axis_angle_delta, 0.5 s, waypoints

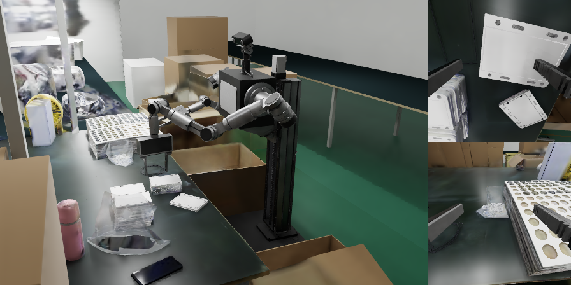R 446 -399 193, 94 0 -33, 1 -100 1, 92. L 553 53 99, 0 0 -100, -99 -14 0, 92. Base. Camera 841 1757 868, -30 -89 -34, -95 32 0

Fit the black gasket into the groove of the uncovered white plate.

right position: 0.0 0.0 0.0
left position: 0.0 0.0 0.0; rotation: -0.93 -0.36 0.13 0.1; gripper: 9.2
base: 2.0 -0.5 0.0
